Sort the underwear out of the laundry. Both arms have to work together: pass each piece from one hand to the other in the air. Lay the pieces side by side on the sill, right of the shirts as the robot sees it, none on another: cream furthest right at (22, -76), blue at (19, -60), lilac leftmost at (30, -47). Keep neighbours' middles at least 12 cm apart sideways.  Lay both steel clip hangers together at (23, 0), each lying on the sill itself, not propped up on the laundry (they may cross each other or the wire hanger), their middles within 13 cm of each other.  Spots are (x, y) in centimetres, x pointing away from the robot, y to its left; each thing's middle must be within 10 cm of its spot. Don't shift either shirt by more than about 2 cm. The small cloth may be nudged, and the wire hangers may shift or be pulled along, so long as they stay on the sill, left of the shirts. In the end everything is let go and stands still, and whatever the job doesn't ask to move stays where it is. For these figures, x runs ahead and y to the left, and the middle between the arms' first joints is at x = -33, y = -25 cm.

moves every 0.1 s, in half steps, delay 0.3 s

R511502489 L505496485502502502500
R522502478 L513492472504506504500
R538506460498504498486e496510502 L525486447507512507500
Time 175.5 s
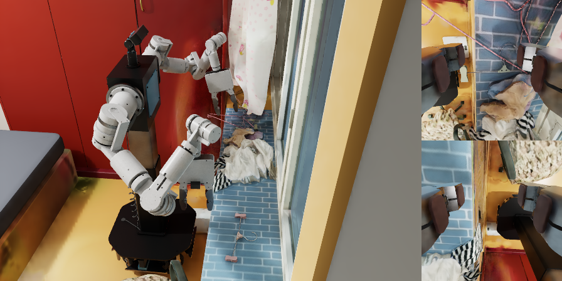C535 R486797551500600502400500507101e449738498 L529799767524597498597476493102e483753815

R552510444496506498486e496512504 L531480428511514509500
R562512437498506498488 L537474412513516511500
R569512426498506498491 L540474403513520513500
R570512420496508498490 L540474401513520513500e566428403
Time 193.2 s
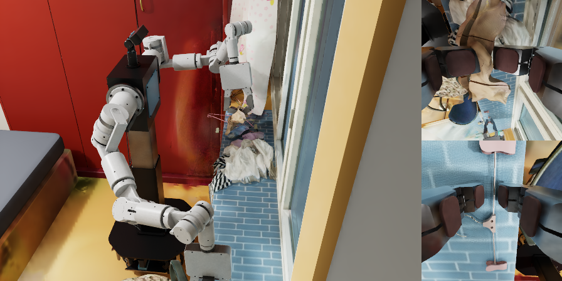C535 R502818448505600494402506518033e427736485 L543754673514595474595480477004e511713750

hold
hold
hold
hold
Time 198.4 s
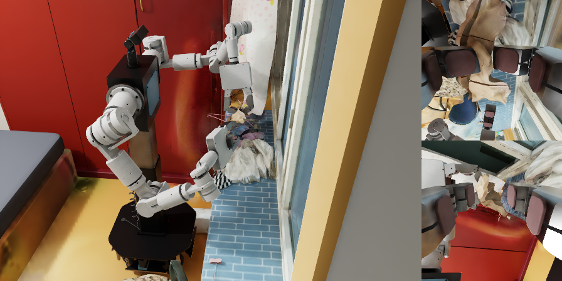C535 R530746631536516592521595476067e434785540 L543754673514595474595480477004e511713750

hold
hold
hold
R506500517503502510500
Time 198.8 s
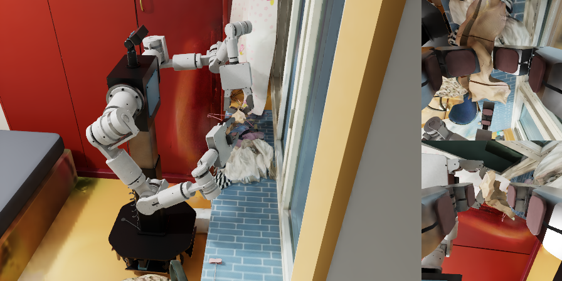C535 R530745634535514593523595477067e433786545 L543754673514595474595480477004e511713750

R512500537508502519500
R516500553508502519500
R519500564508504519500
R519502566505502512500
R521506566
R523508564
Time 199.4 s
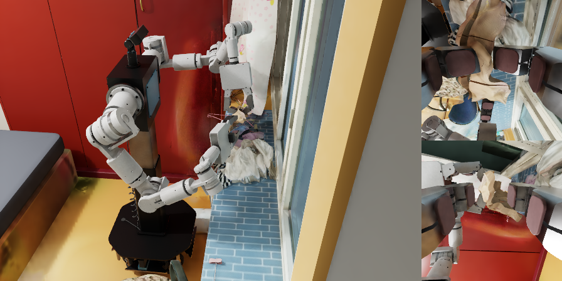C535 R534746646536514592508598482067e435786550 L543754673514595474595480477004e511713750

R521508564
R512504539500498500482
R504500516500498500482
R503500508500500500478
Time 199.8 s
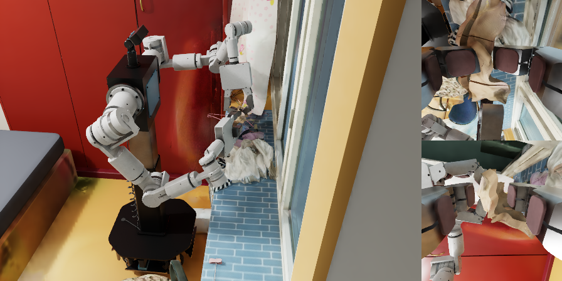C535 R539748658536514592506598483067e437786556 L543754673514595474595480477004e511713750

R501502506500500500481
R503502510500500500482
R506502515500500500490
R505502514e499500492
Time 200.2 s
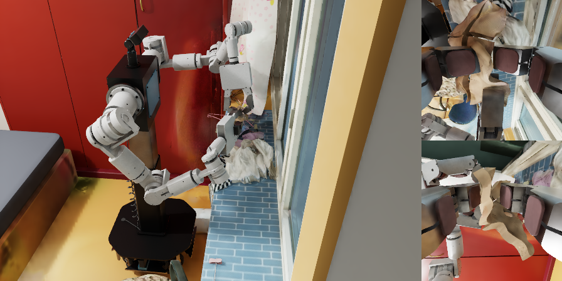C535 R539748661536514592506598483019e439786558 L542753672514595473595479477004e511713750

R503500510e499500488
R501502508
R503502508
R502502504
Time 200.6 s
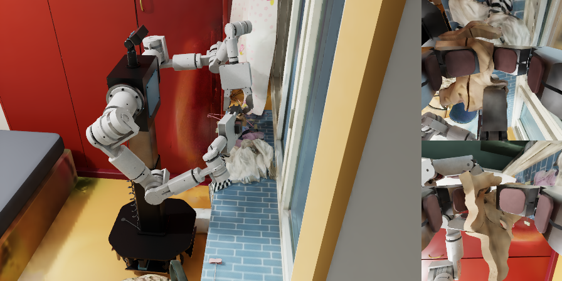C535 R540748664536513592506598483005e439785559 L543753672514595473595479477004e511713749

hold
hold
hold
hold
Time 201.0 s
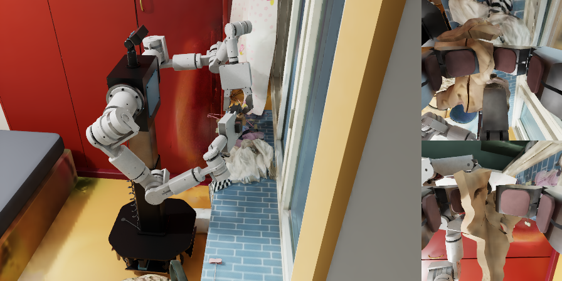C535 R541748665536513593506598484005e439785559 L542753672514595473595479477004e511713749

L500498500500500500530
L498494502500500500530
L498492502500500500540
L498490502500500500530
L500490504500500500540
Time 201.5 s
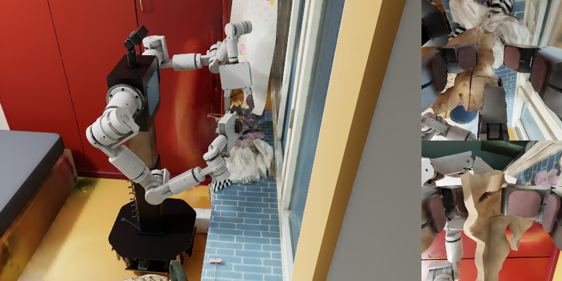C535 R541748665536513592506598483004e439785559 L542754673514595473595480477037e511712750

L500490504500500500531
L504468522500500500514
Re497500486 L510446539
R498500480e497498474 L511464565508510495500
